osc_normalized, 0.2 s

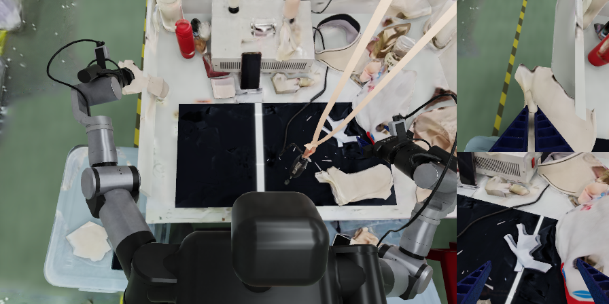R 431 -424 169, 74 30 -60, 36 -93 -2, 103. L 658 425 170, 69 2 -73, 15 -98 12, 9. Camera 44 53 1224, 29 0 -96, -1 -100 0

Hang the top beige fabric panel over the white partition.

[0.000, 0.000, 0.000, 0.000, 0.000, 0.000, -1.00, 0.000, -0.005, -0.117, -0.082, -0.001, 0.004, 1.00]
